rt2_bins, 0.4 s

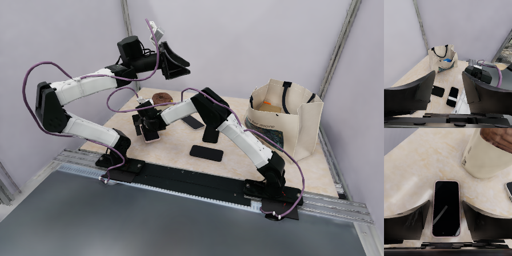R 254 284 29, 71 51 -49, 59 -81 1, 86. L 176 61 397, 28 -95 17, -96 -28 0, 72. Camera -570 -147 668, 79 20 -57, 24 -97 0

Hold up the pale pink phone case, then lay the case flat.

0 129 128 127 128 128 128 0 128 128 128 128 128 128 40
